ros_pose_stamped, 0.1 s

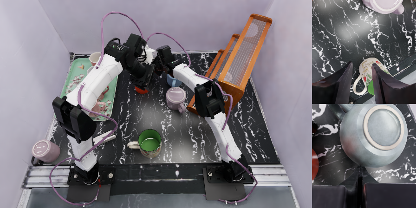R 575 37 56, 54 60 -59, 83 -48 26, 0. L 329 57 220, 22 -42 -88, -42 -85 30, 31. Camera -126 17 852, 51 0 -86, -1 -100 -1
right_pose: {position: {x: 0.5755, y: 0.0370, z: 0.0561}, orientation: {x: -0.742, y: -0.495, z: -0.438, w: 0.114}}
right_gripper: {position: 0.0000}
left_pose: {position: {x: 0.3293, y: 0.0571, z: 0.2196}, orientation: {x: 0.950, y: -0.192, z: 0.156, w: 0.190}}
left_gripper: {position: 0.0306}

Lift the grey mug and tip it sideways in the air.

right_pose: {position: {x: 0.5844, y: 0.0340, z: 0.0539}, orientation: {x: -0.733, y: -0.502, z: -0.447, w: 0.105}}
left_pose: {position: {x: 0.4193, y: 0.0611, z: 0.2072}, orientation: {x: 0.876, y: -0.329, z: 0.236, w: 0.262}}
left_gripper: {position: 0.0285}
